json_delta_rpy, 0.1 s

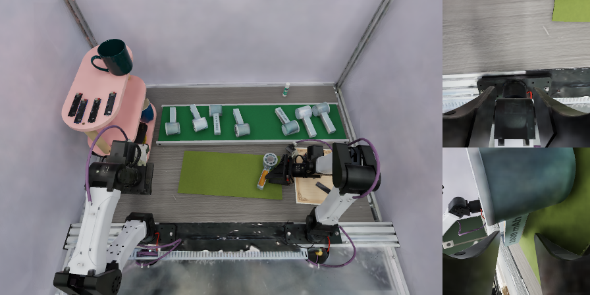R 220 -169 32, 21 90 -38, 2 -39 -92, 43. L 116 298 185, 34 -2 -94, -5 -100 0, 46. Camera -166 16 966, 49 2 -87, 0 -100 -2

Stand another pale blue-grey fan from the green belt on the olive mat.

{"right": {"position": {"x": 0.0, "y": -3.9, "z": 0.6}}}
